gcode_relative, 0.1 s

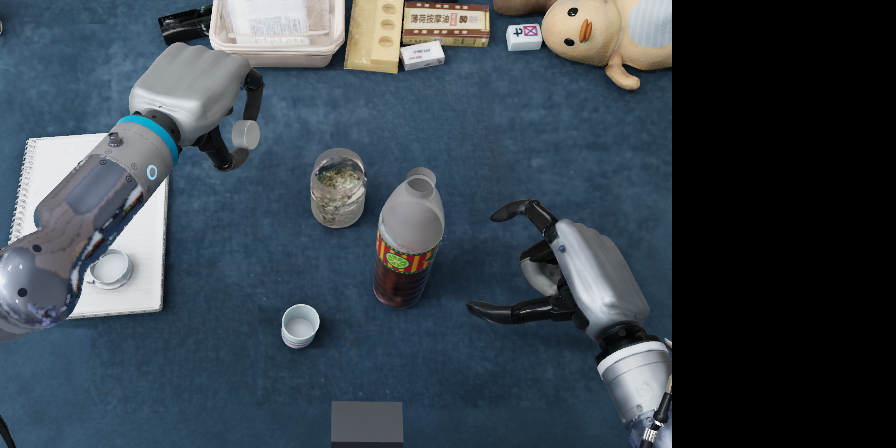R 292 -133 117, 29 87 -40, 95 -31 1, 92, tips 18 64 140, 23 141 151, -9 77 98, -18 85 79, -40 99 86. L 406 127 170, 13 -34 -93, 97 -17 20, 27, tips -18 90 107, -3 118 138, 9 86 83, 29 82 79, 45 94 67. Camera -1 9 716, 49 3 -87, 5 -100 -1

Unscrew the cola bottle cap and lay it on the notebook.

T1 G91 G1 X-0.1 Y-2.2 Z0.4 A0.0 B0.0 C0.0 S98.0
T2 G91 G1 X8.0 Y17.6 Z-11.9 A7.5 B-1.4 C0.2 S0.0
